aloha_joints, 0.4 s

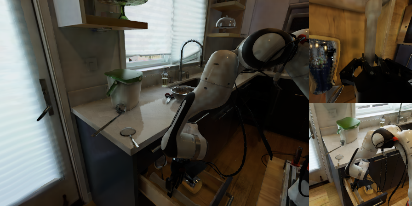R joints 13 43 13 -127 62 170 -41, 446 217 -240, -2 32 -95, 0 95 32, 35. Camera 167 664 419, 62 -69 -37, -74 -67 1
[0.219, 0.743, 0.220, -2.213, 1.090, 2.964, -0.714, 0.42]

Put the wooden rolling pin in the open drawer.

[0.166, 0.837, 0.281, -2.167, 1.154, 3.053, -0.799, 0.00]
